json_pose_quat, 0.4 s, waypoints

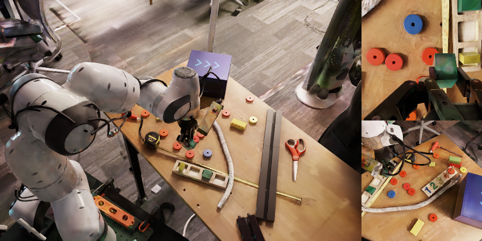R 458 -75 108, 0 -8 -100, -99 -16 1, 27. Camera -150 -483 1135, 51 37 -78, 59 -81 0
{"arm": {"position": [0.458, -0.075, 0.108], "rotation": [0.028, 0.762, -0.646, 0.026], "gripper": 0.027}}

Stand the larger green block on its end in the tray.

{"arm": {"position": [0.419, -0.113, 0.106], "rotation": [0.147, 0.768, -0.595, 0.186], "gripper": 0.000}}
